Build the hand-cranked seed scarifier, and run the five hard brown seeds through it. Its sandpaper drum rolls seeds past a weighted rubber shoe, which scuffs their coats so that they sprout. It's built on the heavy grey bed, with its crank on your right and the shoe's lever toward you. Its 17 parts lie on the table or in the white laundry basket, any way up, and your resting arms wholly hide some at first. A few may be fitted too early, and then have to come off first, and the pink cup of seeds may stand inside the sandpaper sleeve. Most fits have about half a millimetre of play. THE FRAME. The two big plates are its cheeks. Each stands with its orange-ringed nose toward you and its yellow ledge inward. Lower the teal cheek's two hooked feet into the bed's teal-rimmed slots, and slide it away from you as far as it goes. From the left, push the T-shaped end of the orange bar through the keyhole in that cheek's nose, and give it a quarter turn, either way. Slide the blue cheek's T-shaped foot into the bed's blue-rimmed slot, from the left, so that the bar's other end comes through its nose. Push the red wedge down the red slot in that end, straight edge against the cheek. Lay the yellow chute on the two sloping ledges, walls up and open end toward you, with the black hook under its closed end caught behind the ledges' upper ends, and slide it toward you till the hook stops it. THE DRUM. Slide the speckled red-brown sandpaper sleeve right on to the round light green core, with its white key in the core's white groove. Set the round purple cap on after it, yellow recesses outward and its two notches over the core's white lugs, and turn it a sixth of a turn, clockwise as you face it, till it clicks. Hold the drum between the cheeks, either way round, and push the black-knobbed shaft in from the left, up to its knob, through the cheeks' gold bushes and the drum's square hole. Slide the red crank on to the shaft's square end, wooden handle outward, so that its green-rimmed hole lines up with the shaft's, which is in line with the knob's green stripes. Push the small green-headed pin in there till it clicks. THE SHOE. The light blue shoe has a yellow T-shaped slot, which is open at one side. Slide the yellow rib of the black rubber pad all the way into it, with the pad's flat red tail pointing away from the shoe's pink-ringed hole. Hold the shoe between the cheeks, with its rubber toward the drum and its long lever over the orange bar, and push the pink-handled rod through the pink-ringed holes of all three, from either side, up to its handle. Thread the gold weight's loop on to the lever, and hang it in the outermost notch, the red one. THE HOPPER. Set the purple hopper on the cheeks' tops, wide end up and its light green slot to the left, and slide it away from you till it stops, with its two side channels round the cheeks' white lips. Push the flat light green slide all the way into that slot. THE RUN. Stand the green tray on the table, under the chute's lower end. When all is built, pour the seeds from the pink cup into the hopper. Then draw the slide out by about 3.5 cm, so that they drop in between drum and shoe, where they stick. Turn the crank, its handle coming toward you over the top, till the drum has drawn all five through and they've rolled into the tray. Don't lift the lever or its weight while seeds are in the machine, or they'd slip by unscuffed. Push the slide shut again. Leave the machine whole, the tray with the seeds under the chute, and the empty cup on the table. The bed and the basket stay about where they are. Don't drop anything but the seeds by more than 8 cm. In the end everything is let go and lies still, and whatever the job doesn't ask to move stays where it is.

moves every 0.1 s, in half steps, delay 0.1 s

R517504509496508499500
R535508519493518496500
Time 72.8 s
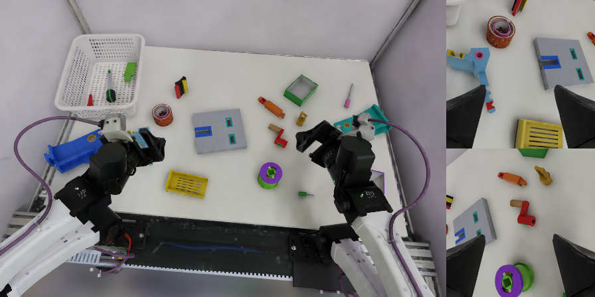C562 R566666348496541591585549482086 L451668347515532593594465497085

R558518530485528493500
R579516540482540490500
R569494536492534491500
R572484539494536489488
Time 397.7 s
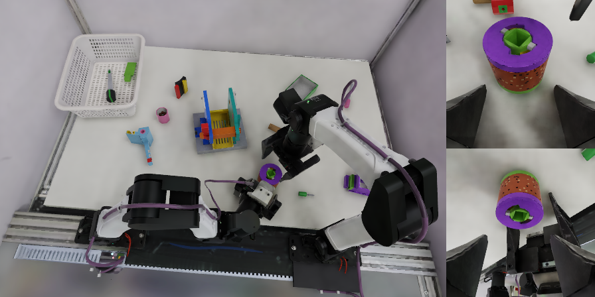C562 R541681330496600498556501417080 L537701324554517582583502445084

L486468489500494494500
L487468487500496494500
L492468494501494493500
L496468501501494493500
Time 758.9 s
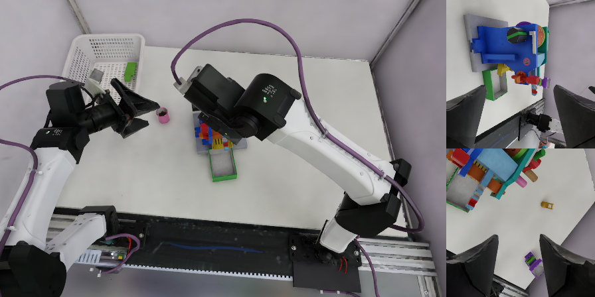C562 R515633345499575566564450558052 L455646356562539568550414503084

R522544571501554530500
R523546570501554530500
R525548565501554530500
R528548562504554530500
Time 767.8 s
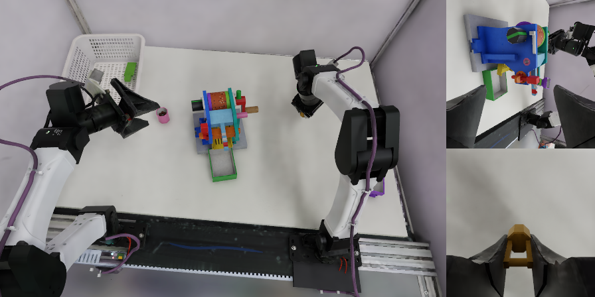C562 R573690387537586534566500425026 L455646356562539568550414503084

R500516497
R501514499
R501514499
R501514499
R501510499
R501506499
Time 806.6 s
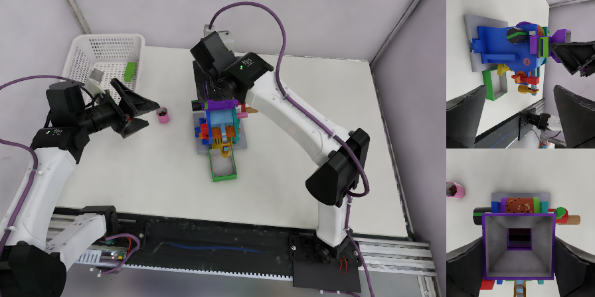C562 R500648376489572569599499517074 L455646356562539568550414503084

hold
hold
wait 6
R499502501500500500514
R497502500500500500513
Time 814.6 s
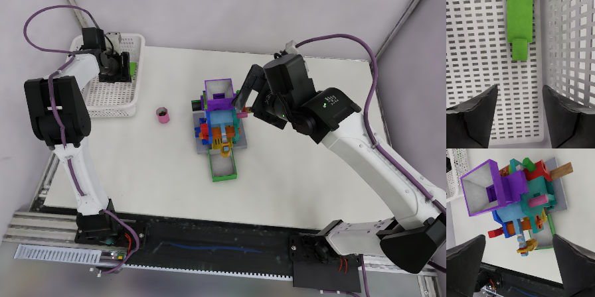C562 R519640355470566569587549491085 L411692423502578563600498500055

L500500531508502506500
L500502531507500504500
L500500531506500506500
L500496525506500506500
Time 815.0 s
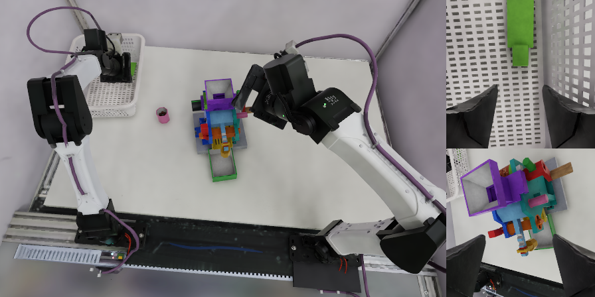C562 R519640355470566569587549491085 L411694425502577564600498499055

L501490521506500506500
L501488516507500504500
L501488516507500504500
L501488516506500503500
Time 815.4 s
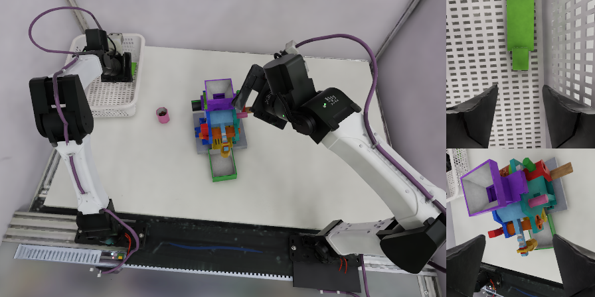C562 R519640355470566569587549491085 L411695426501577564600499499055

L501490513
L500492511
L498492510
L499498507
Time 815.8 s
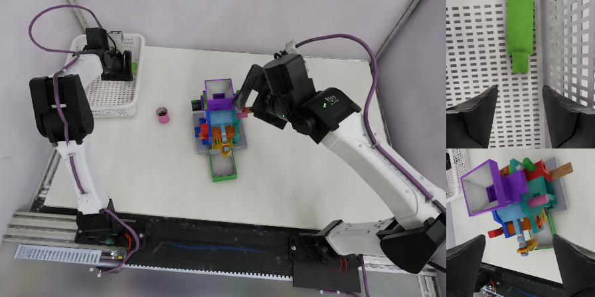C562 R519640355470566569587549491085 L411693427501575566600500499055

hold
hold
hold
hold
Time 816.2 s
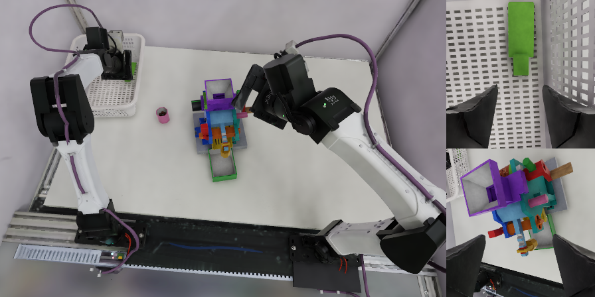C562 R519640355470566569587549491085 L411694427500575566600500500055

hold
hold
L501510507500500500486
L501520516499500501486
L501528521499500501490
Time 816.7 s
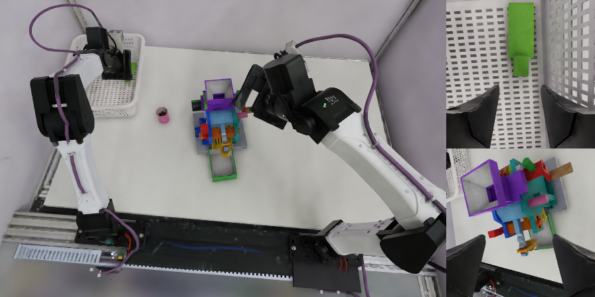C562 R519640355470566569587549491085 L411694428500575566600500500042

L501532524
L500528520
L498522518
L500516514
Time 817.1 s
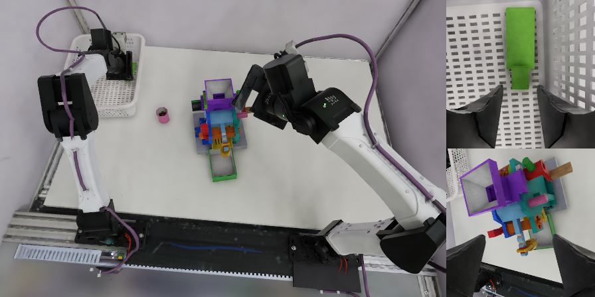C562 R519640355470566569587549491085 L411699432500576565600500499042

L500514511
L501508507
L501504504
hold
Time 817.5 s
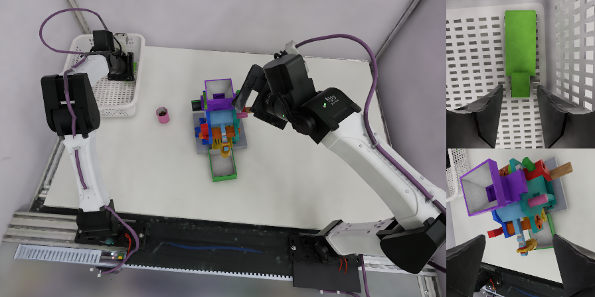C562 R519640355470566569587549490085 L411701433500576565600501499042

hold
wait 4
L500500500500500500460
L500500500500500500460
L500500500500500500472
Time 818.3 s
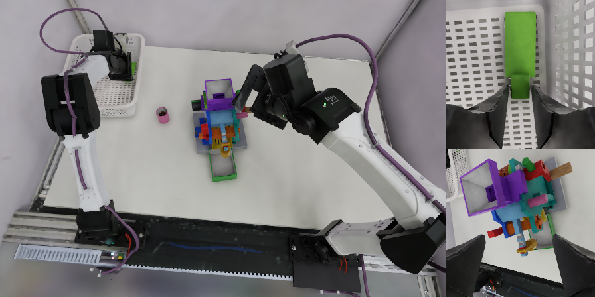C562 R519640355471566569587549490085 L411701433500576565600501499021

L500500500500500500479
L500500500500500500479
L500500500500500500478
L500488500
L500474500
L499454499
L501438496
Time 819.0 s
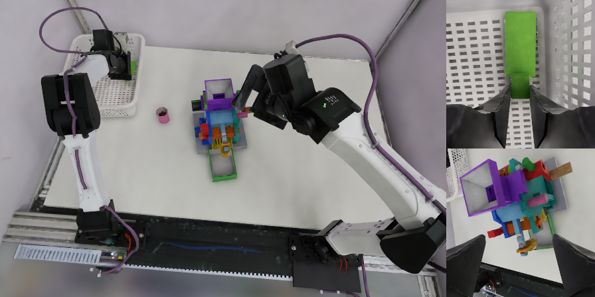C562 R519640355471566569587549490085 L411699434500575566600501499022

L500438492
L502438487
L502450487
L500458486
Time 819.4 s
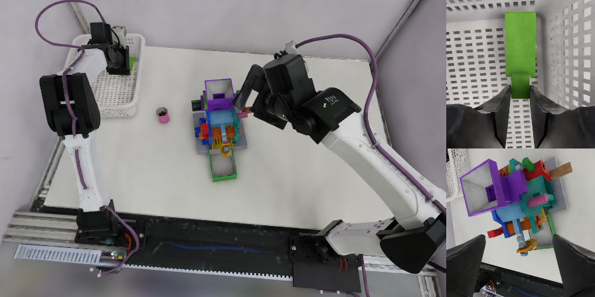C562 R519640355471566569587549490085 L411695434500576565600501499022

L500462489
L502462490
L500460492
L500460494
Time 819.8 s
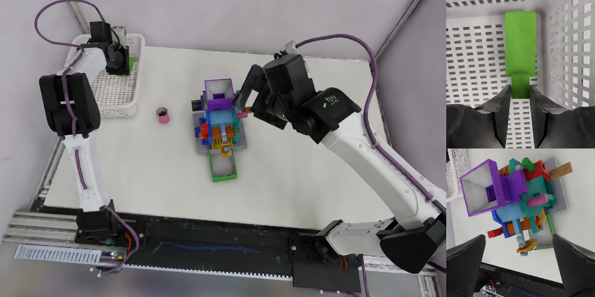C562 R519640355471566569587549490085 L411695434500577564600501499022

L499460496
L499466499
L500478500
L500496500
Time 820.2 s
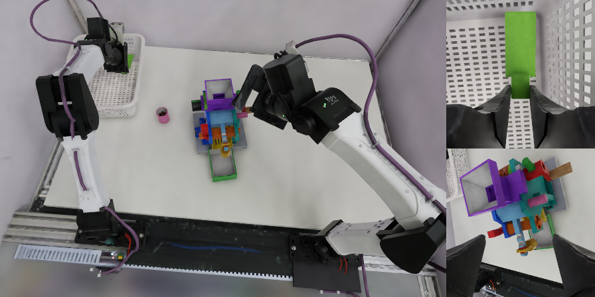C562 R519640355471566569587549490085 L411689433500575566600501499022

L499508499
L500512500
L500510500
L500510500
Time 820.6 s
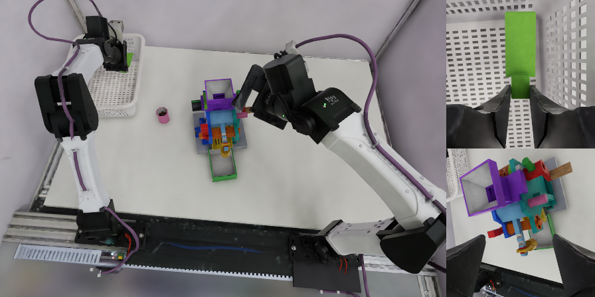C562 R519640355471566569587549490085 L411689433500575566600501499022

L500510500
L500510500
L500510500
L500510500
L500508500
L497476497
L494444494
L493400484
L493372476
L502368456497502500490
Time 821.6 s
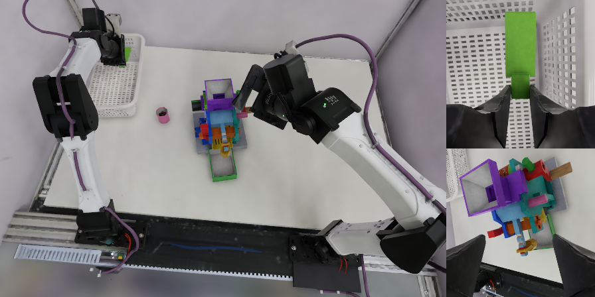C562 R519640355471566569587549490085 L411679434500575566600501499022

L508366442497506500490
L523376421493516501490
L540384413491526503490
L555412407489538503490
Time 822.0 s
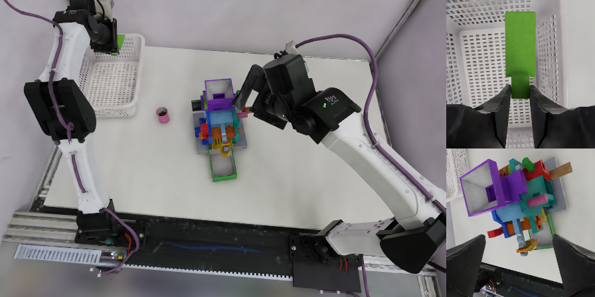C562 R519640355471566569587549490085 L412661427500575566600503496022

L564434406487546501490
L559460423489542500490
L561476426487546498490
L563488424487550498490
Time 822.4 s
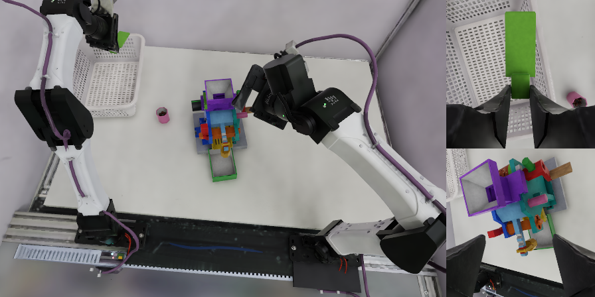C562 R519640355471566569587549490085 L419651417511577563598504478022

L570498417487556498490
L577502410487560498490
L579502409490562496490
L577504413493564496490
